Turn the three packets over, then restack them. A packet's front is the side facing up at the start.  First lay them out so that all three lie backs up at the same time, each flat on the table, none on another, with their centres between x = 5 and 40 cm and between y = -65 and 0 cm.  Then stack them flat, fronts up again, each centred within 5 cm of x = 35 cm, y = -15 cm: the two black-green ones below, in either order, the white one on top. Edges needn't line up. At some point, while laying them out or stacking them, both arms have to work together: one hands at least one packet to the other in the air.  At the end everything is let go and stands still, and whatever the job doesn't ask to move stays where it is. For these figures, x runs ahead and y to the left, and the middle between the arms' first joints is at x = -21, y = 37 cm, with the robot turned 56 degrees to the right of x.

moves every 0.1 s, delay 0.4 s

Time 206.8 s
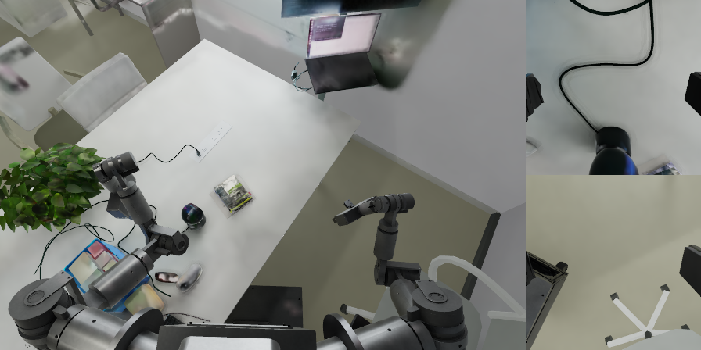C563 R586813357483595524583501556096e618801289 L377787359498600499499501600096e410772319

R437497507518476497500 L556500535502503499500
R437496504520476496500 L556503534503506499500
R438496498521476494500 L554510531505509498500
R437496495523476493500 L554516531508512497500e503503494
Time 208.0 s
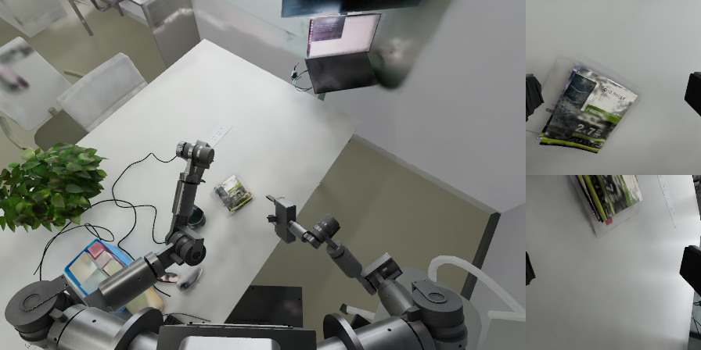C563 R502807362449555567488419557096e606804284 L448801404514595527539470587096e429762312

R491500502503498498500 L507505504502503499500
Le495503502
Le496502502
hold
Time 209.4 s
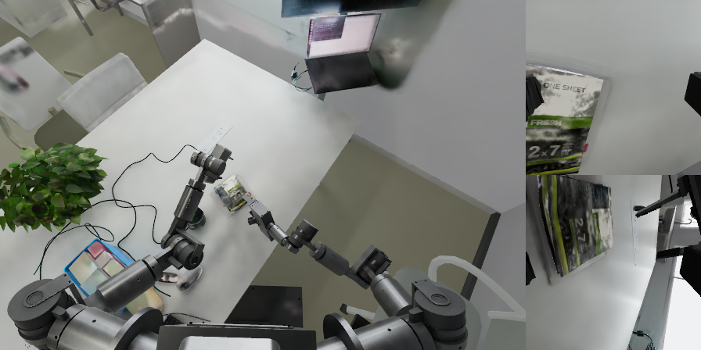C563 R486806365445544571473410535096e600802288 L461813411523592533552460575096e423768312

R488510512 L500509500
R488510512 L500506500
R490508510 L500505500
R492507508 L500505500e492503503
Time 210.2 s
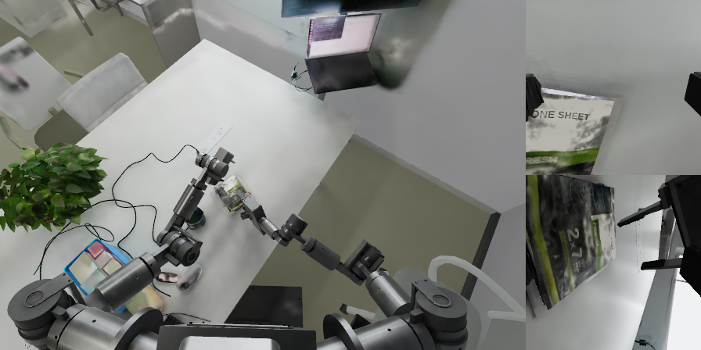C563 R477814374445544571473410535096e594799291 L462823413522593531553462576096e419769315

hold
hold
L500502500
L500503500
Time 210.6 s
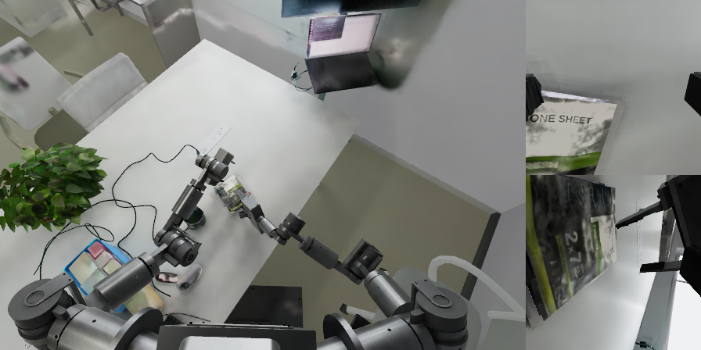C563 R477814374445544571473410535096e593799292 L461824413522593531553462576096e417770316

L500502500
hold
hold
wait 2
R496502506500501500493 L500501500
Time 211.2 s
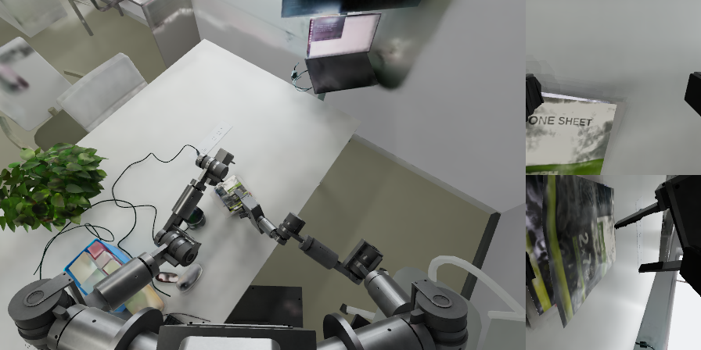C563 R477814374445544571473410535096e592799292 L461825413522593531553462576096e417770316

R492505512500501500493
R491504512
R492503511
R495501506500500500460
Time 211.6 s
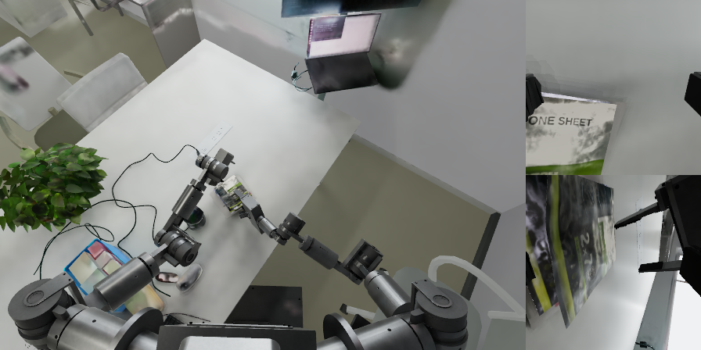C563 R476815376446544572473410535091e591798293 L461825413522593531553462576096e417770316

R498500501500500500460 Le492502503
R500500500500500500460 Le491502504
R500500500500500500460
R500500500500500500471
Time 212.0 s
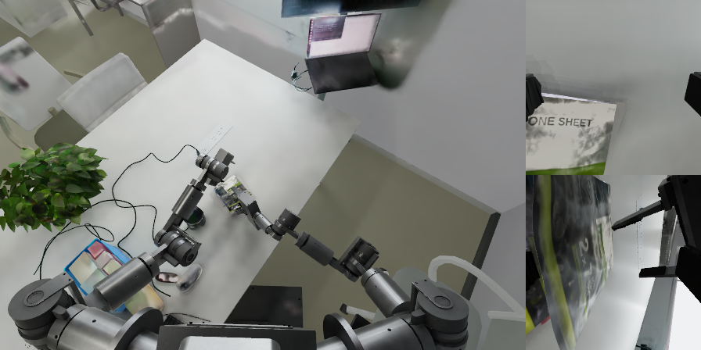C563 R473816380446544572473410535065e588796294 L461825413522593531553462576096e417770316

R500500500500500500485
hold
L500499500
Le493501503
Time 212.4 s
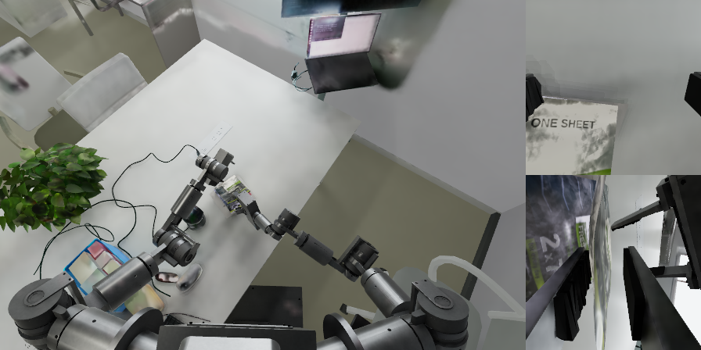C563 R473816380446544572473410535008e588796294 L461825413521593531553462576096e415770316

Le493501503
R500500500500500500506
hold
hold
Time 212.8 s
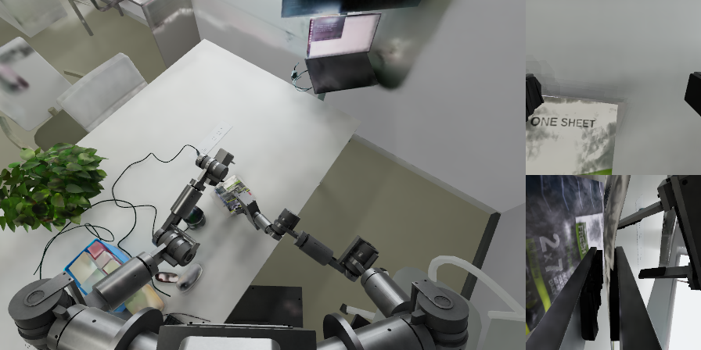C563 R473816380446544572473410535006e588796294 L461825413522593531553462576096e415770317

hold
hold
hold
hold
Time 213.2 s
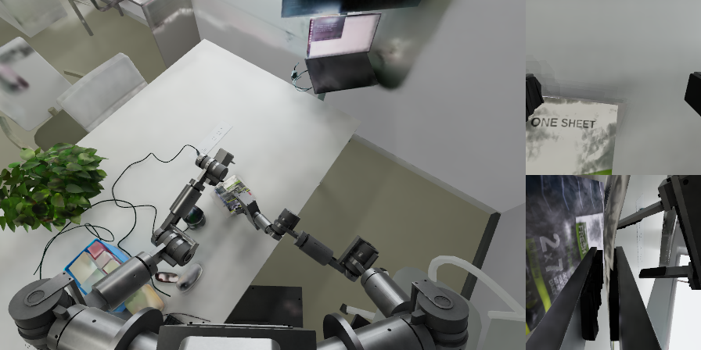C563 R473816380446544572473410535006e588796294 L461825413522593531553462576096e414770317

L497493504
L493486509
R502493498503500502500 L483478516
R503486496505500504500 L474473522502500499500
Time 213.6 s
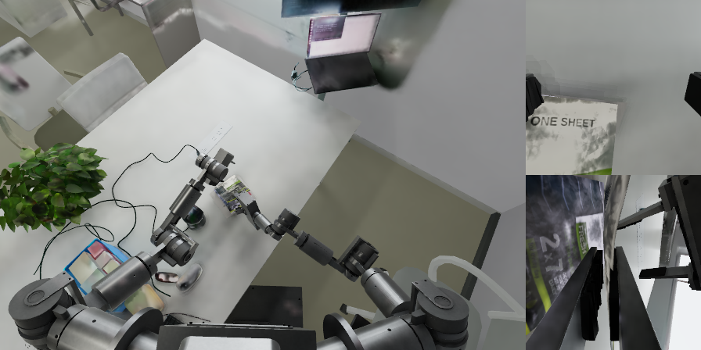C563 R473816380446544572473410535006e588796294 L461824414522593531553462576096e413769319

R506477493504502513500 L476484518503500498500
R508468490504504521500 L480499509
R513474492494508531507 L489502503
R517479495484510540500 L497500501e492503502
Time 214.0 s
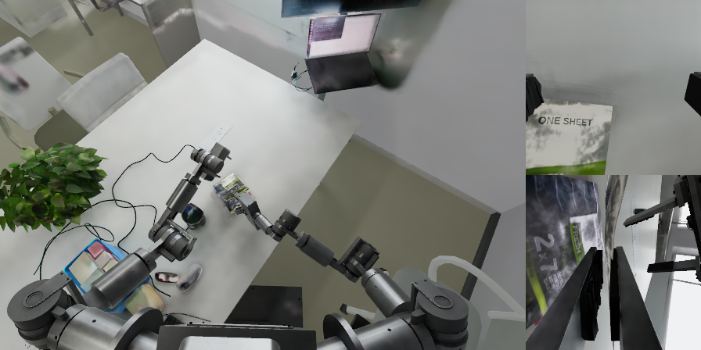C563 R473811378443536574480407531003e590799289 L453816420523592532552461576096e410768322

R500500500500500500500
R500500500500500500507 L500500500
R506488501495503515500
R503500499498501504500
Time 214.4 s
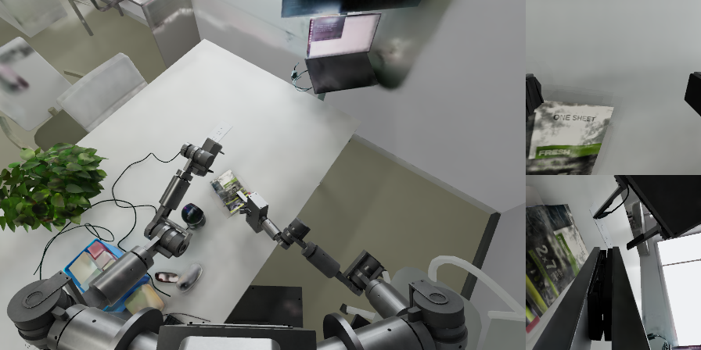C563 R478800376440518578525412540001e593804281 L449816422523592533552460575096e407768323

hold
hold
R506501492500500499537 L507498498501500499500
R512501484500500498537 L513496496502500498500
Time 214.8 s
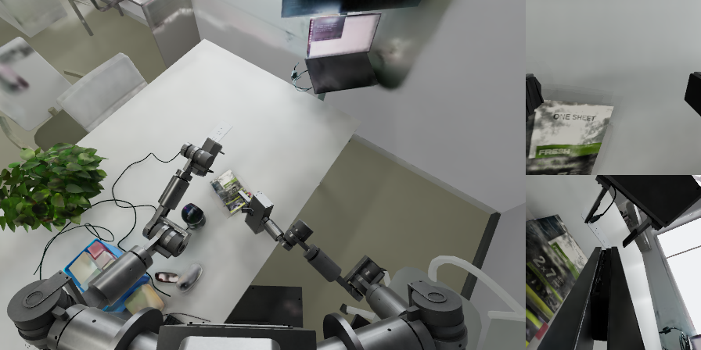C563 R478799376439518578525412540000e593805277 L449816422523592533552460575096e406769324

R502514493502495479540 L515496496
R490527505503489460540 L515496496502500499500
R489517509504491467539 L508496497
R492507508504494479522 L501500499
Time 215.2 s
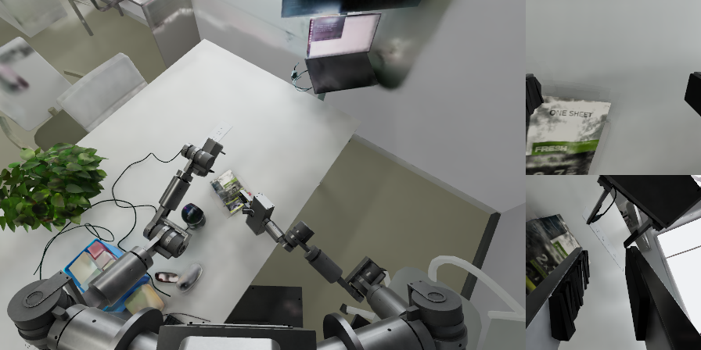C563 R481799372440518578524411540038e594804280 L452815421524591534552458575096e407769323

R495504503501497490500
R498498502
hold
hold
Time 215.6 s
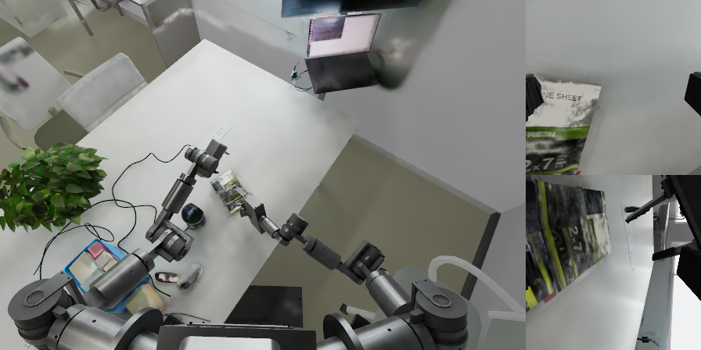C563 R477809374445543572474410535096e594798293 L456814420525590536551456574096e409770321

hold
R499501500 L501505500
R499501501 L501511501
R498502503 L501514501500502500500
R497503504 L501515501
R496504504 L500513501
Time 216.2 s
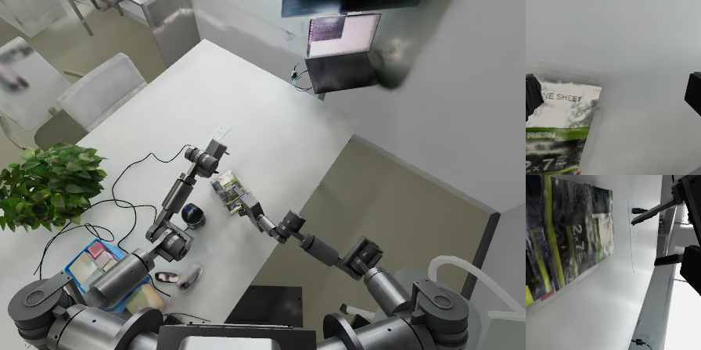C563 R476809375446544571473410535096e592797295 L456814420525590536551456574096e408770321

R496505505 L500509500500501500500
R495505505500501500500 L500507500
R495505505 L500507500e494501502
R495505505 L500505499e494501503
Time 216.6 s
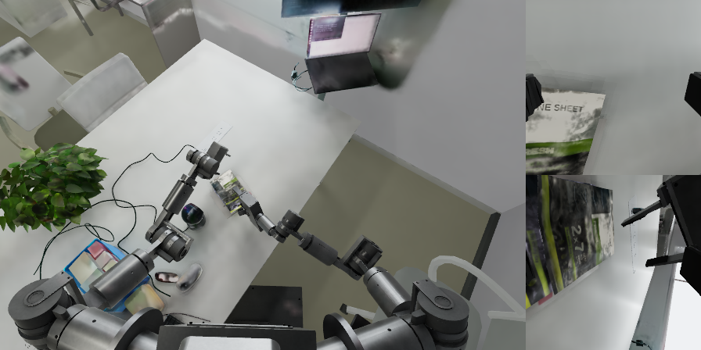C563 R475810376446544571473410535096e591796296 L456820421526590536552456573096e408771321

R496505506 L499505500
R496505505500501500500 L500504500
R495505505 L499504500
R495504505 L500504500
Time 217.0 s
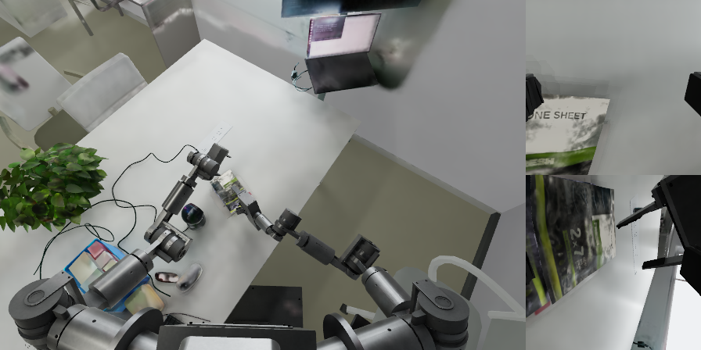C563 R473813379446544572474410535096e588795296 L456823421526590536553456572096e406772321

R496503504500501500500 L500504499
R498502503 L500504499
R498502501 L500504500
R499501501 L500503500
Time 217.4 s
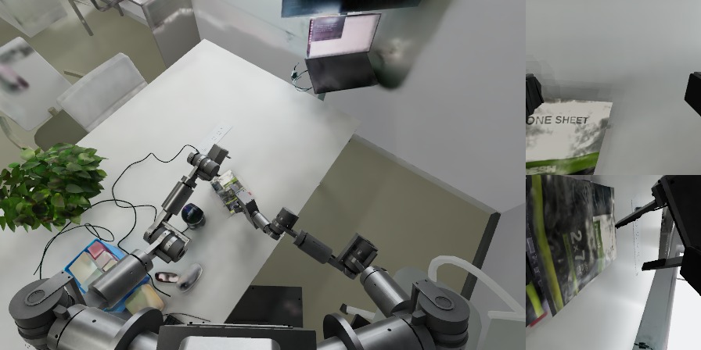C563 R471814381447544572474410535096e587794296 L456824421526590536553456572096e406772321

hold
hold
hold
R500502501500500500492 L500502500
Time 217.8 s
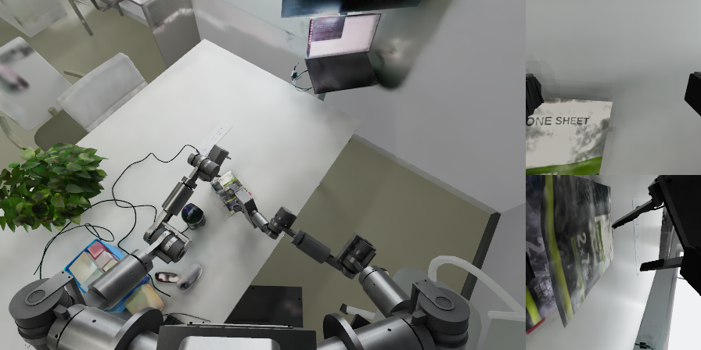C563 R471815382447544573474410535096e585794296 L456826421526590536553456572096e406772320

R499502501500500500492 L500504500
R496501506 L500503500
R493501510
R492501511
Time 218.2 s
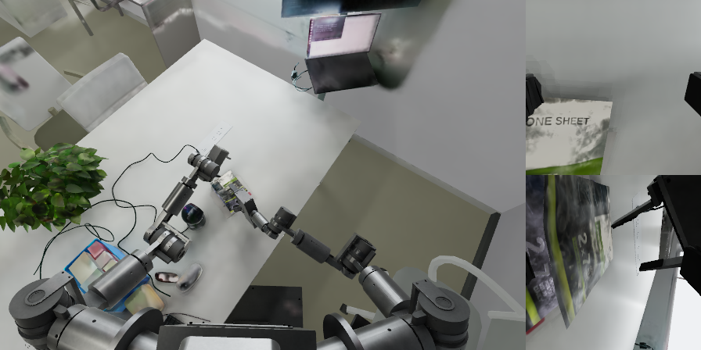C563 R471815382447544573474410535091e585793297 L456826421526590536553456572096e406773320

R491502511
R495501506500500500460
R499500501500500500460
R500500500500500500460 L500499500
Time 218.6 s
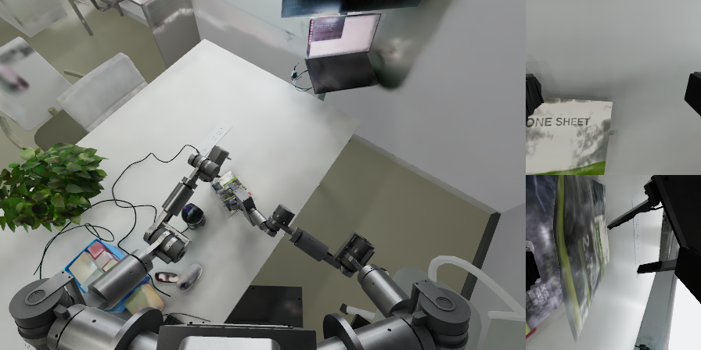C563 R468816386447544573474410535090e583792298 L456827421526590536553456572096e406773320

R500500500500500500460 Le495499504
R500500500500500500472 L500498500e494499504
R500500500500500500486 L498497500
L500496500
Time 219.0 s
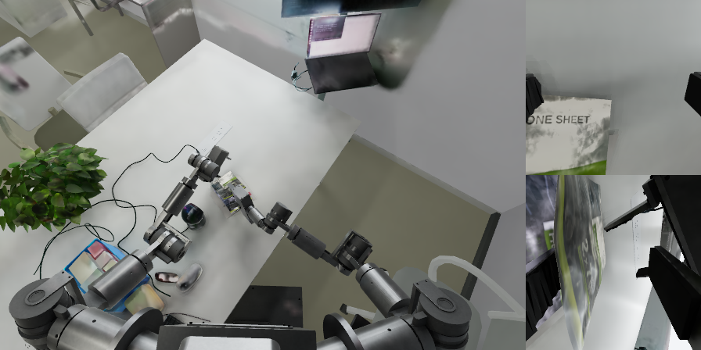C563 R467816387447544573474410535034e581791299 L456827421526590536553456572096e405773320

L501495500
L501496500
hold
R500500500500500500506
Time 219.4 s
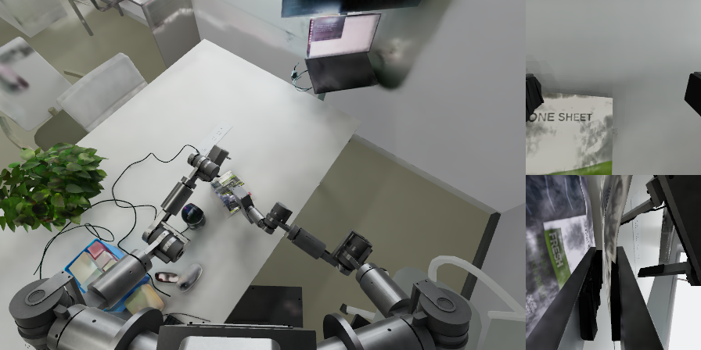C563 R467816387447544573474410535006e581791299 L456825421526590536553456572096e404773321

hold
hold
hold
L496492505
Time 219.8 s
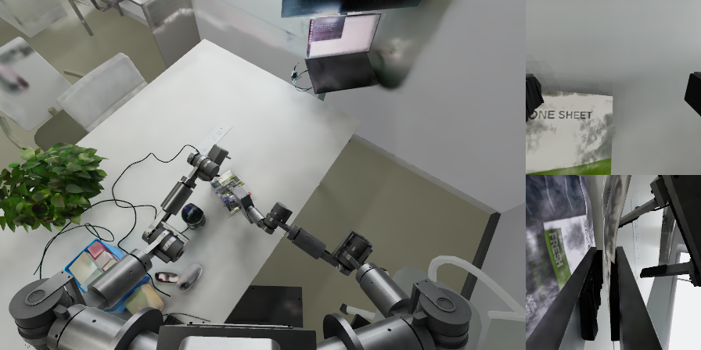C563 R467816387447544573474410535006e581791299 L456825421526590536553456572096e404772321

L493484510
R501493498503500501500 L479478515499500501500
R503487496505500503500 L466475519498499501500
R506477493505503513500 L468486513498498501500
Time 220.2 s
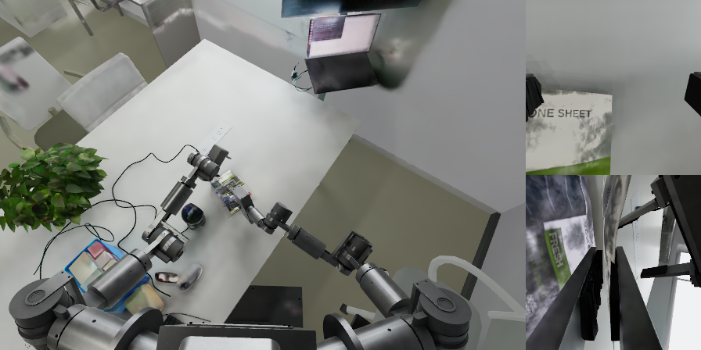C563 R467816387447544573474410535006e581791299 L456823422526590536553456573096e403771323

R508467490504505522500 L474498505499498501500
R513474491494507531500 L487501502
R518480493485509540500 L497501501
R527492499477510540500
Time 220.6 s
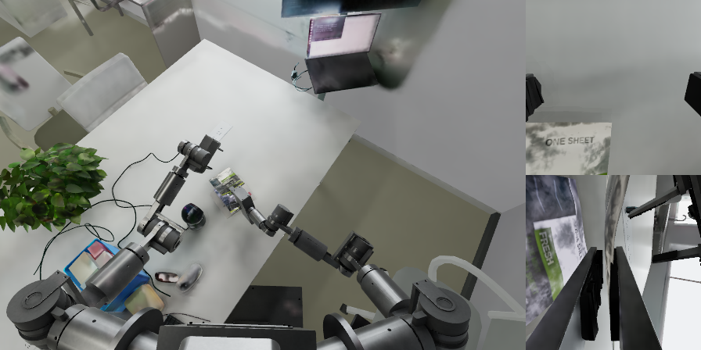C563 R468807385444531577489405530006e584795292 L443815427524591534552459575096e400767328

R534503502471508539500
R537504504470507540500
R537505505469507539500
R538505505469508538500
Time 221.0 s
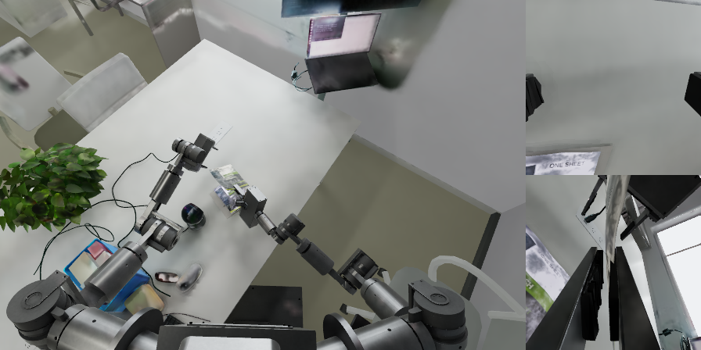C563 R477800383441519579546428552005e589803280 L441816428524591534552459575096e398767328

R537504505469508538500
R537505505468508538500
R537505505468508537500
R537504504467508537500
